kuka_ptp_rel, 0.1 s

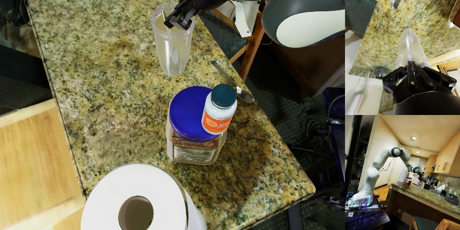R joints -9 16 -4 -104 0 157 1, 750 -168 176, 59 -14 -79, 24 97 0, 9. Camera 710 292 626, 4 -44 -90, -100 -8 0

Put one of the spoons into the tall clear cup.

PTP_REL {A1 -0.02, A2 0.00, A3 0.00, A4 0.00, A5 0.00, A6 0.00, A7 0.06}
GRIP(2.3)
